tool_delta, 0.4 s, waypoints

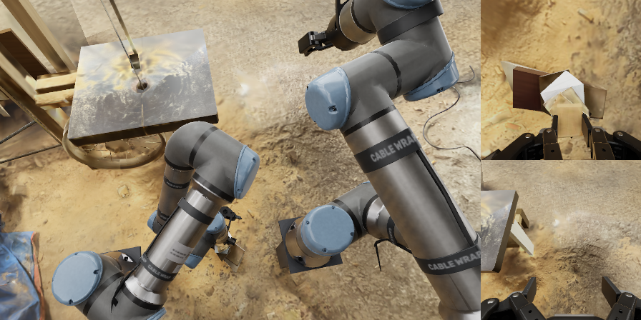R 192 530 510, -10 88 46, 98 1 18, 87. L -85 1263 177, 3 100 -6, 93 -5 -36, 34. Camera 1455, 0 92 40, 100 0 0

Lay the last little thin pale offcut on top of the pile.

R500500500500500500501 L500500504500500500518
